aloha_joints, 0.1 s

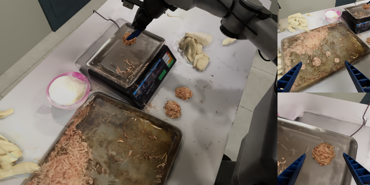R joints -89 -54 52 -52 101 -70 93, 644 -253 162, 55 15 -82, 27 -96 0, 89. L joints 44 59 90 -122 -56 -81 -68, 243 414 269, 75 -31 -58, -37 -93 1, 101. Camera 288 341 770, 24 -46 -86, -87 -48 2
[0.771, 1.023, 1.564, -2.125, -0.983, -1.416, -1.187, 1.00, -1.562, -0.951, 0.908, -0.901, 1.769, -1.215, 1.618, 0.88]

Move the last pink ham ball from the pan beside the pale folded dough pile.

[0.771, 1.023, 1.564, -2.125, -0.983, -1.416, -1.187, 1.00, -1.555, -0.950, 0.909, -0.903, 1.769, -1.203, 1.618, 0.89]
